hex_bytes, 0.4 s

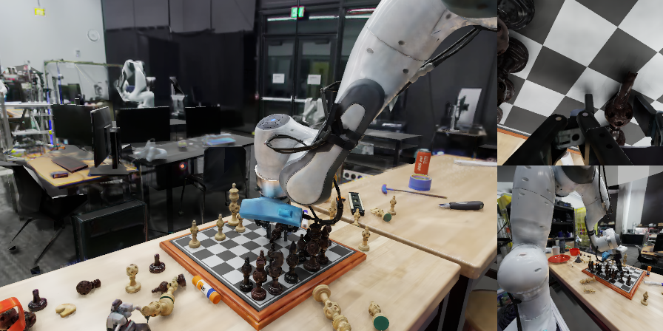R 90 379 760, 11 93 34, -95 0 32, 40. Camera 412, 1 24 97, 100 -3 0

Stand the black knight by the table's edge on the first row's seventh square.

7FA7FE7FF7FE800808845
